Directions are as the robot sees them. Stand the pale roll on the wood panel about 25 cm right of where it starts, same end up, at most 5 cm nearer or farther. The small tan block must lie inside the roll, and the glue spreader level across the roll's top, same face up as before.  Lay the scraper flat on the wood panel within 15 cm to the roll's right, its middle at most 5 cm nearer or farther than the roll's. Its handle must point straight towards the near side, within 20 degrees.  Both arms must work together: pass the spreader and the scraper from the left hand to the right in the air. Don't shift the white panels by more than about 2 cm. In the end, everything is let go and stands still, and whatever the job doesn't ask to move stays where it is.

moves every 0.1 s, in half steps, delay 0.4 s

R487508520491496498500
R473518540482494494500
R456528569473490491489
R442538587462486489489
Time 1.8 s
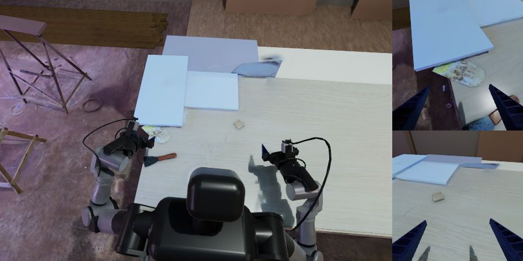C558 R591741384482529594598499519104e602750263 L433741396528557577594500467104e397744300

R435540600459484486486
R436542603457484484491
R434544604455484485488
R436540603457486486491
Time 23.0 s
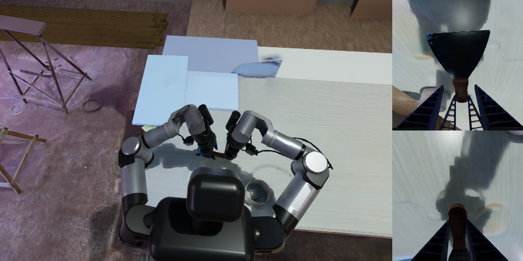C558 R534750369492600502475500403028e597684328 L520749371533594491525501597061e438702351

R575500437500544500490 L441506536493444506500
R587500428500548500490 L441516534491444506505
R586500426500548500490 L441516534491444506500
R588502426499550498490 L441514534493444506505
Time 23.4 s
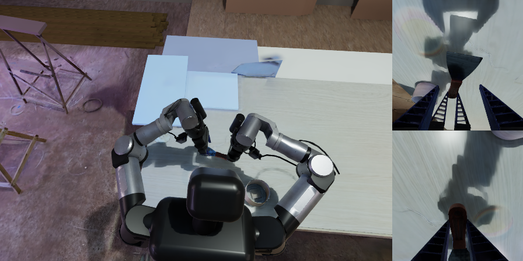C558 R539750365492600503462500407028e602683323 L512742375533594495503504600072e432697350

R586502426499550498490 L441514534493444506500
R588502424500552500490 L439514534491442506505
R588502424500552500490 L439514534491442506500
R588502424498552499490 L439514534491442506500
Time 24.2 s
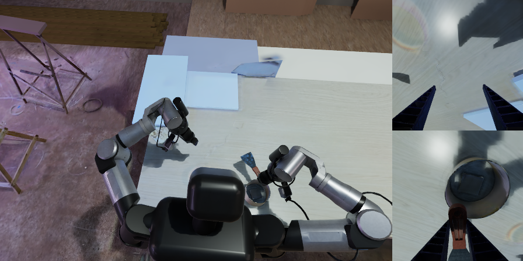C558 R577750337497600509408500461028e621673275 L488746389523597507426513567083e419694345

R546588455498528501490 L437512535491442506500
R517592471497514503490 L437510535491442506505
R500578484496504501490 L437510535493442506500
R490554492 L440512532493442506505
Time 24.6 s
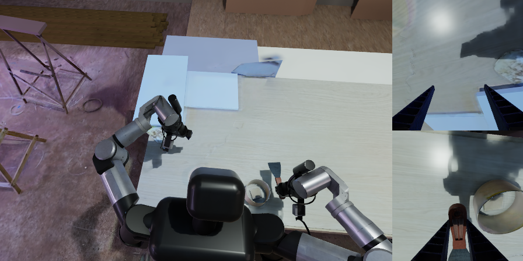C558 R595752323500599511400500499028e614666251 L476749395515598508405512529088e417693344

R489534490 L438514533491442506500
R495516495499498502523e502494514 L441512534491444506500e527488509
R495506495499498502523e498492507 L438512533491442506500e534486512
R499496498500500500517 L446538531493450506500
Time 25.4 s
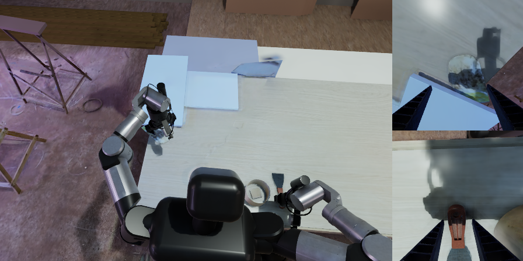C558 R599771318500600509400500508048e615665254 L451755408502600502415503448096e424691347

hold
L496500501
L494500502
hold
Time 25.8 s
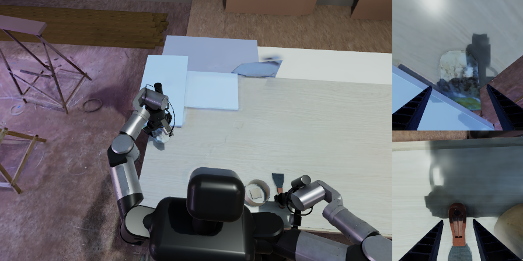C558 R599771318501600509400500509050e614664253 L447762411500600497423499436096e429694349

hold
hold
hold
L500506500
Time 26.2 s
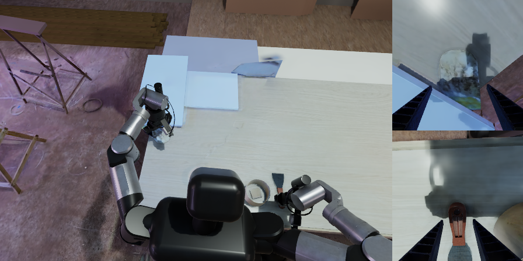C558 R599770318501600510400500509050e614665253 L447762411500600498423499436096e429694349

L500510500
L500510500
L502512499502502499500
L504512499
L499510498
L499510498
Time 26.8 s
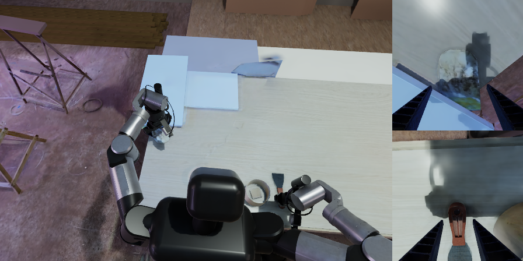C558 R599770318501600510400500508050e614665253 L446763411500600498423499436096e428695349

L501512498500502500500
L501512498e496488499
L501512498500502500506e498484499
L494508502503502503506
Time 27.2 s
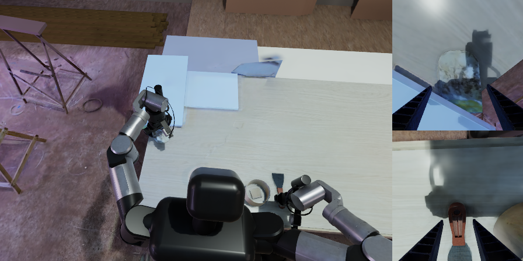C558 R599770318501600510400500508050e614665253 L447765411500600499422499437096e428695348

L500508500
L502508499
L500508500
L500506500
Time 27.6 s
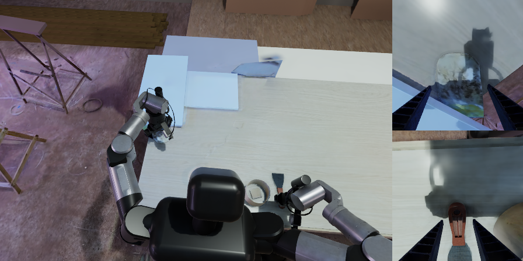C558 R599770318501600510400500508050e614665253 L447768411500600499422499438100e427694348

L500506500
L502508499
L500506500
L500506500
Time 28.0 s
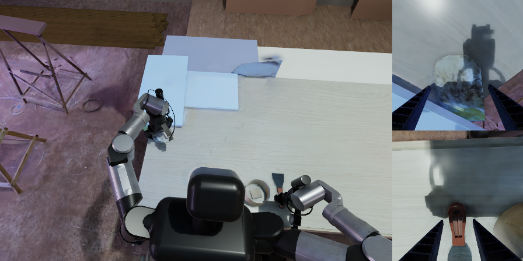C558 R599770318501600510400500508050e614665253 L447770411500600499421499438101e427693348

L502508499
L500504500
hold
hold
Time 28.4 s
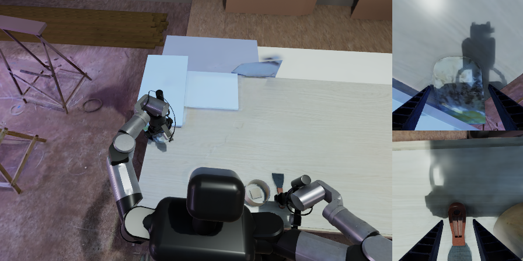C558 R599770318501600510400500508050e614665253 L447772411500600499421499438101e427692348

hold
hold
L500500500500500500471
L500500500500500500471
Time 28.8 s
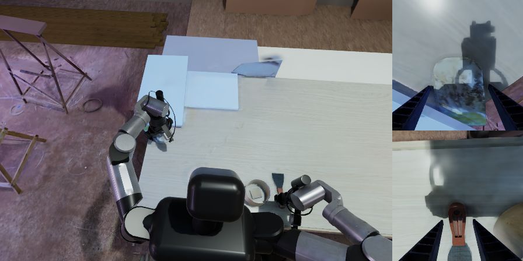C558 R599770318501600510400500508050e614665253 L447773411500600500421500438101e427692348

L500500500500500500483
L500500500500500500487
L500500500500500500487
L500500500500500500487
R500484500 L501498489500512500490
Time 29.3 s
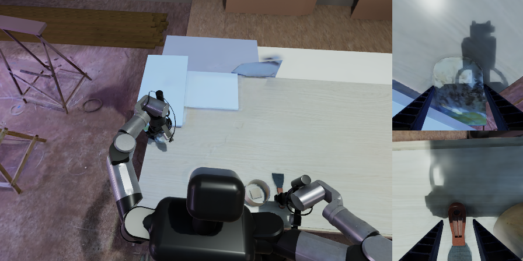C558 R599770318501600510400500508050e614664253 L447773411500600500421500438086e427692348

R500466500 L505496480500524500490
R503440503 L510494466502534499490
R503420505 L514494457501540498490
R502406516503496497500 L521494437499546498490
R496400524504492499500 L527496421500548500490
R470422543509480502500 L539482428500552500490
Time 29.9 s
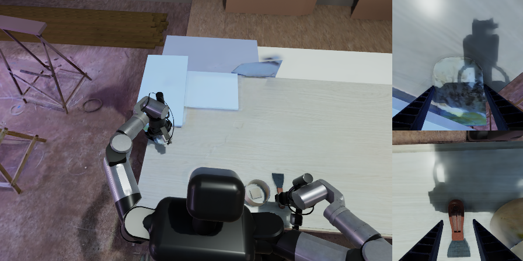C558 R598765317500600509400499508050e613664250 L447772407500600500415499448086e423691346

R447448559512466505500e517500535 L551468441502556499490
R433476561510458508514e524502554 L563446463502558499490
R432492563510460506514 L572434475500560500490
R427496562510458508514 L580436483501562498490
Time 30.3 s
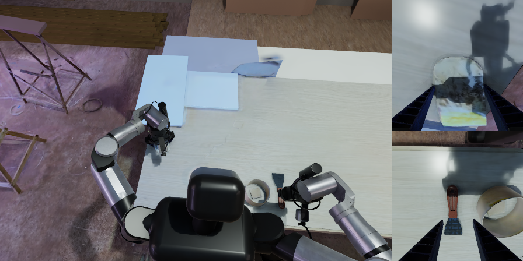C558 R595748319499600509400499501050e611664247 L451771394500600499402500479086e414686341

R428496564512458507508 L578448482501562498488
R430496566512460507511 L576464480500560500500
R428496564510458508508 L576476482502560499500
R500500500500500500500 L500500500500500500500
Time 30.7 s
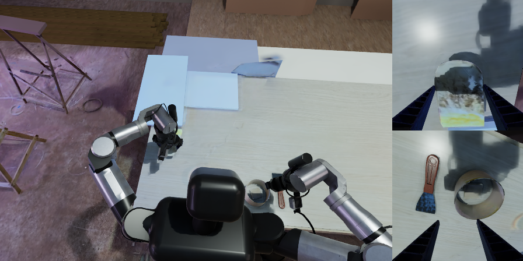C558 R581743331491599514405495470064e616666258 L464761386500600499402500522080e415682341

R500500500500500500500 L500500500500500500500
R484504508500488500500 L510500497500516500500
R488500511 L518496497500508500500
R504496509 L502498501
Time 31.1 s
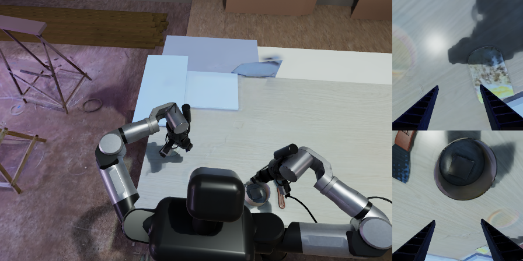C558 R568743341482597516416494446076e621671274 L477755382500600500417500556073e422680343

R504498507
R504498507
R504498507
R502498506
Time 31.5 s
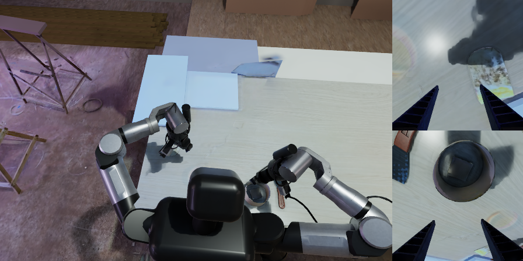C558 R566744340482597515418494443076e621671274 L477755382500600499419500559073e422680344

hold
hold
hold
hold
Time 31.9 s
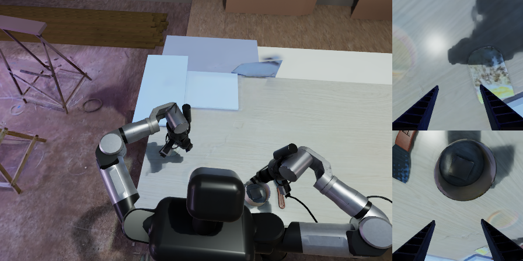C558 R567743341482597516418494443076e621671274 L477755382500600500419500559073e422680344

L499500504500514500500
L496502507500528500500
L493506512499546498505
L489510515499558498505
L488510518500562500507
L489510519500566500505
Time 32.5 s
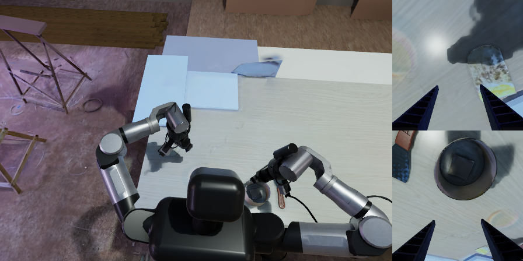C558 R567743341482597516418494443076e621671274 L477755383499600500424500565073e422680344

L490510519500566500506
L489510519500564500500
L490508517500566500506
L488510518500566500500
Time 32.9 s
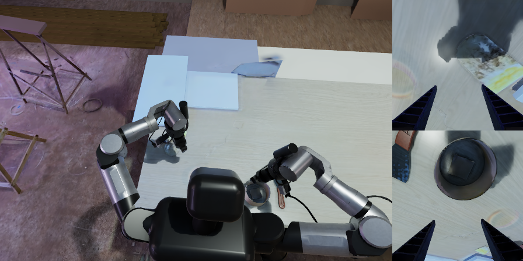C558 R567743341482597516418494443076e621671274 L475756386500600500460500592080e422683344

L490510519500566500506e510524508
L489510519498564501500
L490510517498564499506
L489510519499566498505
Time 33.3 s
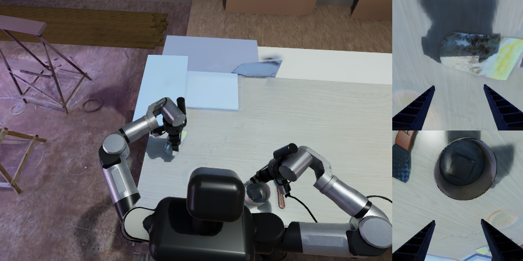C558 R567743341482597516418494443076e621671274 L473758390500600501511500599087e424686346

L489510519500566500506
L490510517500564500500
L490508517500564500506
L489510519500566500500
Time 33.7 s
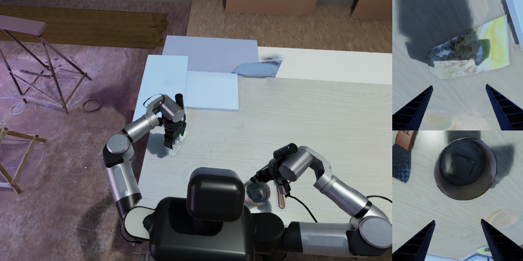C558 R567743341482597516418494443076e621671274 L471760394500600500559500581094e426689347

L490512517500566500500
L489516515500564500500
L492522510498564501500
L494530508498562501500
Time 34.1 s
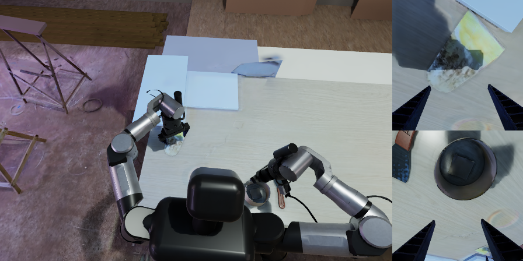C558 R567743341482597516418494443076e621671274 L469761398500600501591500541101e429691348

L497526505500548500500
L497520503500534500500
L498512501500516500500
L498506501
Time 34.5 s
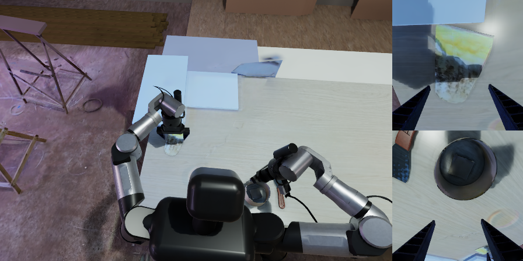C558 R567743341482597516418494443076e621671274 L467765401500600500600500491102e432693349

hold
hold
hold
L499506502
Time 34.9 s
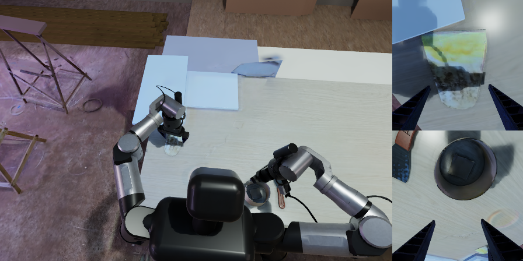C558 R567743341482597516418494443076e621671274 L467768401500600500596500472102e433695350

L499510504
L500512506
L500512506
L501512502
L500512500
L500512500
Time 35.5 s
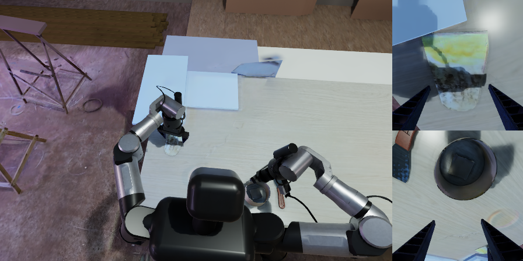C558 R567743341482597516418494443076e621671274 L467769402500600500596500472102e434695350

L500512500
L500510500
L500510500
L500512500
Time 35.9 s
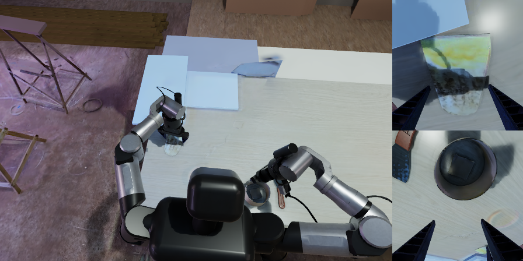C558 R567743341482597516418494443076e621671274 L467771402500600500596500472102e434697350

L500512500
L500500500
hold
hold
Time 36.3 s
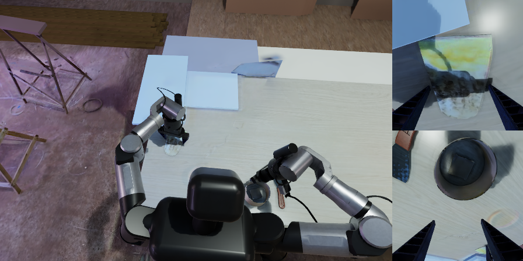C558 R567743341482597516418494443076e621671274 L467772402500600500596500472102e435697350

hold
hold
L500502500
hold
hold
hold
hold
L500502500501500502500
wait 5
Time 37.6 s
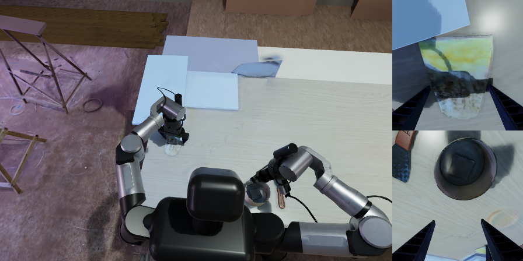C558 R567743341482597516418494443076e621671274 L467773403500600500596500472102e435697350

L500502500501500502474
L500502500501500502474
L498502499501500502484
L498502499500500500484
L498502499500500500484
hold
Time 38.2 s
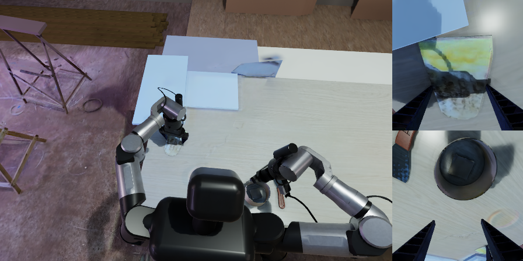C558 R567743341482597516418494443076e621671274 L467773403499600501596501472093e435697350

hold
hold
L500502500500500500514
L500502500499500498505
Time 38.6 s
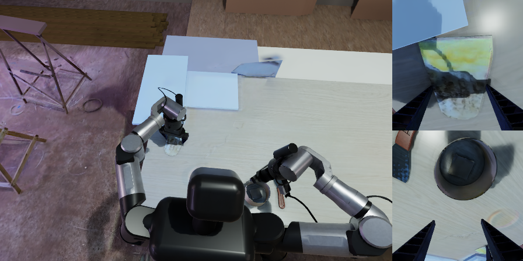C558 R567743341482597516418494443076e621671274 L467773403499600501596501471093e435697350

hold
hold
hold
hold
